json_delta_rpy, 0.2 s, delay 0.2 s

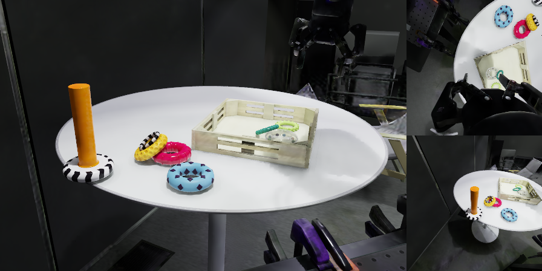R 473 -93 207, -4 12 -99, 86 51 3, 88. Camera -159 380 366, 88 -30 -38, -32 -95 1

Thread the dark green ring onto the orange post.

{"arm": {"position": {"x": 24.7, "y": 4.1, "z": -19.9}, "rotation": {"roll": 1.0, "pitch": 1.0, "yaw": -14.1}}}
